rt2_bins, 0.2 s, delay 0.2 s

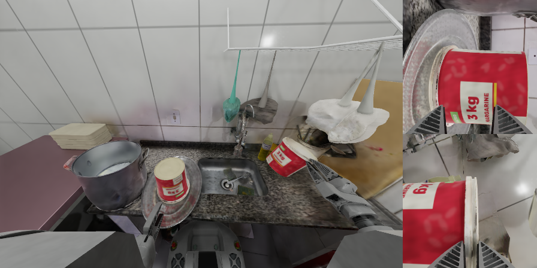R 280 -514 350, 99 -12 0, -5 -40 92, 13. L 108 203 249, 95 -4 -30, 30 -2 95, 54. Base. Camera -111 26 774, 84 0 -54, 0 -100 -1

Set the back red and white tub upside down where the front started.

0 124 130 128 157 125 125 255 128 128 128 128 128 128 136 128 128 128
